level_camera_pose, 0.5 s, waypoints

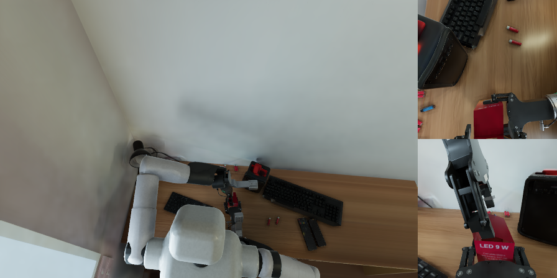R 165 1289 416, -11 10 99, 99 4 10, 53. L 158 1223 419, 27 96 3, -1 3 -100, 70. Camera 1362, 2 84 54, 100 -3 0
R541822354489510599599504510053 L539806355527596503499503400070

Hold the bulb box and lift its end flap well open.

R541822354489510599599504510049 L540809355
